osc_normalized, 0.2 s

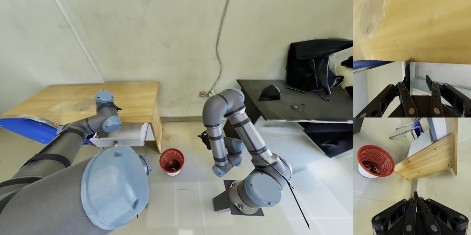R 400 -153 -197, 55 66 -50, 57 14 81, 0. L 311 513 -5, 4 48 -88, 6 -88 -48, 59. Camera -111 -2 548, 70 5 -72, 4 -100 -3

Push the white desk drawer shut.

[0.000, 0.000, 0.000, 0.000, 0.000, 0.000, 1.00, 0.000, 0.002, 0.003, 0.000, 0.000, 0.000, 0.62]
